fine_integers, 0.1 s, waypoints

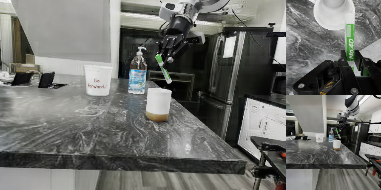R 579 -66 206, 23 39 -89, -86 51 0, 16. Camera 498 527 211, 23 -96 -19, -96 -25 9
57904,-6563,20649,-13398,23572,3273,1630

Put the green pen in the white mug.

60117,-7472,20728,-13217,22755,3744,0
